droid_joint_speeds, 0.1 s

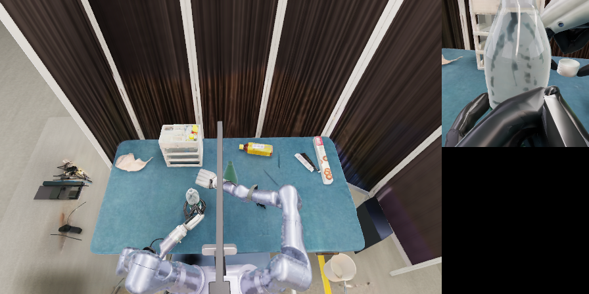R joints 74 -94 35 -71 -16 13 -110, 465 81 116, 0 0 -100, 34 94 0, 28, tips -18 92 115, -35 117 141, -30 78 86, -50 76 81, -58 75 62. L joints -21 -117 -10 -42 127 82 104, 373 146 115, 97 20 -14, 21 -98 2, 57, tips 11 83 124, 25 132 144, 26 79 86, 39 79 72, 57 73 66. Camera -123 -21 1310, 57 3 -82, 3 -100 -1

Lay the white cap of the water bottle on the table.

[-0.26, -0.64, 0.29, 0.46, -0.54, 0.02, -0.02, 1.00, 0.000, 0.000, 0.000, 0.000, 0.000, 0.000, 0.000, 0.000, 0.000, 0.000, 0.000, 0.000, 0.000, 0.000, 0.000, 0.00, 0.00, 0.00, 0.00, 0.00, 0.00, 0.00, 0.88, 0.000, 0.000, 0.000, 0.000, 0.000, 0.000, 0.000, 0.000, 0.000, 0.000, 0.000, 0.000, 0.000, 0.000, 0.000]
